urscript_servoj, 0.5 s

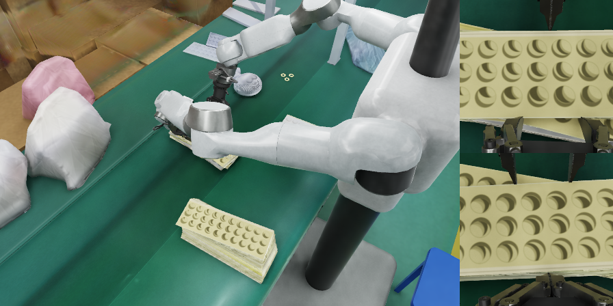R joints 21 65 -91 49 49 -7 -54, 609 -103 55, 0 39 -92, 100 1 0, 0. L joints -19 -79 89 -42 -49 14 51, 605 11 56, 0 -39 -92, -100 -2 1, 63. Camera 32 686 1031, 34 -55 -76, -85 -53 0
servoj([0.3596, 1.1432, -1.5834, 0.8526, 0.8614, -0.1266, -0.9405]) # right
rq_move(255) # right
servoj([-0.3254, -1.3851, 1.5541, -0.7318, -0.8540, 0.2438, 0.8824]) # left
rq_move(76) # left

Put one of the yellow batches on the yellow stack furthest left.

servoj([0.3980, 1.1284, -1.5699, 0.9096, 0.8687, -0.1439, -0.9491]) # right
servoj([-0.3383, -1.3580, 1.4734, -0.7874, -0.8113, 0.2765, 0.9013]) # left
rq_move(77) # left
